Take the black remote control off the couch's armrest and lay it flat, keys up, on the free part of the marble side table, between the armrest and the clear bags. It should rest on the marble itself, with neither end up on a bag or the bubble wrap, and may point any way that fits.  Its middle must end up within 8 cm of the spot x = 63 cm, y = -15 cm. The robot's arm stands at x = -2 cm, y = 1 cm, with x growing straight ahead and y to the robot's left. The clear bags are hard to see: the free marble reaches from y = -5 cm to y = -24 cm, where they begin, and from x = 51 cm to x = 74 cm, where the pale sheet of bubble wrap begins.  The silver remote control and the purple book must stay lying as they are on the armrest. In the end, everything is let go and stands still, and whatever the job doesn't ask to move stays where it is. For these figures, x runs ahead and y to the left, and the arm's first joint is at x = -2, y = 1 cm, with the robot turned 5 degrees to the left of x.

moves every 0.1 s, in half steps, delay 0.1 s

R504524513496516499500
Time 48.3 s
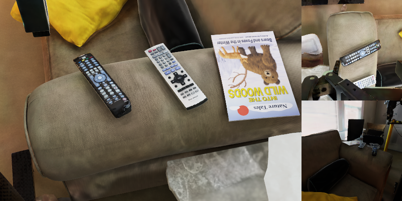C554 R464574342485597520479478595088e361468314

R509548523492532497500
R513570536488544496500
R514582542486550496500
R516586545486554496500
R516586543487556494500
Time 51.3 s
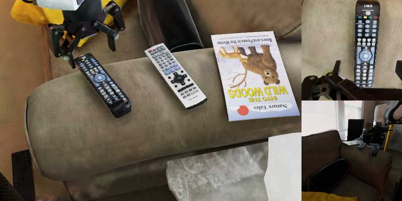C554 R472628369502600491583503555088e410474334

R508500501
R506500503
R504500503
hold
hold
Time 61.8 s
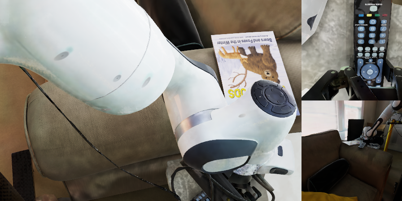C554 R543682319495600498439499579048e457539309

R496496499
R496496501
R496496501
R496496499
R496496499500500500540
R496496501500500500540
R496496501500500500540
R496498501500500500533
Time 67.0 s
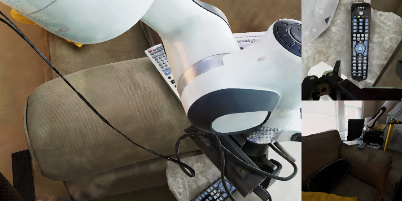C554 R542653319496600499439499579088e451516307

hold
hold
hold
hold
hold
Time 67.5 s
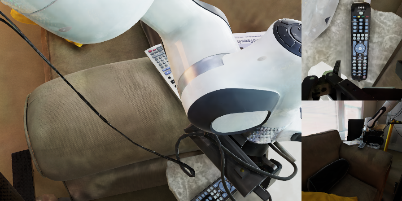C554 R542653319496600499439499579088e451516307

done
